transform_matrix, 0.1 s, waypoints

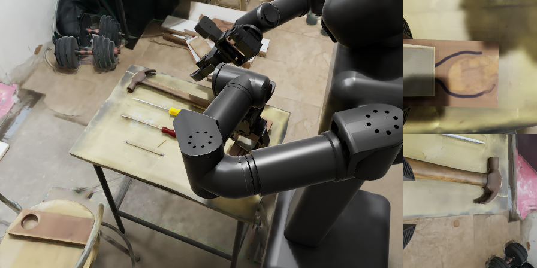R 461 -165 91, 63 -5 -78, -8 -100 0, 49. L 240 21 31, -2 -17 -98, -98 19 -1, 73. Camera 178 687 1023, 17 -54 -82, -95 -30 0
right matrix: 0.774 -0.084 0.628 0.461 -0.064 -0.996 -0.055 -0.165 0.630 0.002 -0.777 0.091; gripper: 0.049
left matrix: -0.191 -0.981 -0.025 0.240 -0.966 0.192 -0.172 0.021 0.174 -0.009 -0.985 0.031; gripper: 0.073

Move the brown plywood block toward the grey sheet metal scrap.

right matrix: 0.777 -0.078 0.624 0.461 -0.058 -0.997 -0.052 -0.164 0.626 0.004 -0.779 0.092
left matrix: -0.147 -0.989 -0.029 0.226 -0.974 0.149 -0.171 0.021 0.173 0.003 -0.985 0.028; gripper: 0.032
